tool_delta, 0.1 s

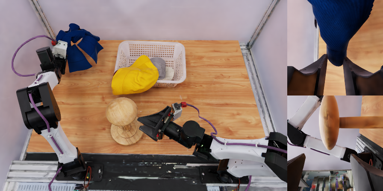R -18 741 315, -84 1 55, 2 100 0, 78. L -448 843 682, -16 52 84, 93 36 -4, 27. Camera 951, -2 86 51, 100 2 0

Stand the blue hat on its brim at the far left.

R500500500500500500501 L487485524508503498473
